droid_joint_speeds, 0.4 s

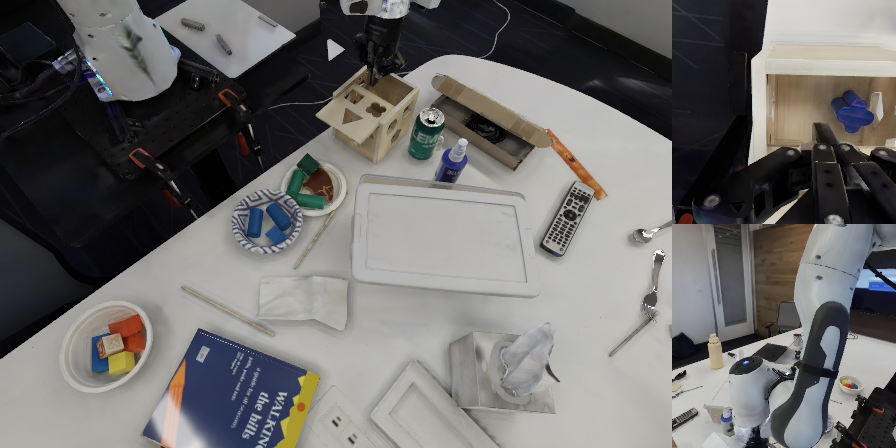R joints 43 29 4 -136 -6 163 138, 319 362 151, -3 -2 -100, 100 5 -3, 0. Camera 693 -178 728, -30 34 -89, 74 68 1

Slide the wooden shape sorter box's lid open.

[-0.04, 0.00, -0.01, -0.09, 0.01, 0.09, -0.06, 1.00]
